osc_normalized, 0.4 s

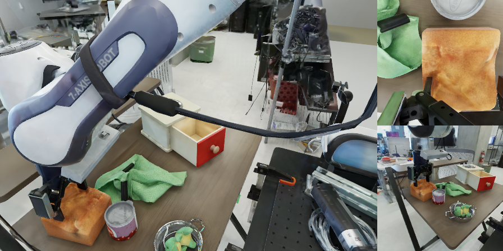R 692 222 69, 2 1 -100, -24 97 0, 83. Camera 290 433 528, 39 -73 -56, -88 -47 0

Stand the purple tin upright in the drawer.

[-0.128, -0.044, 0.125, 0.006, 0.000, 0.270, -0.91]
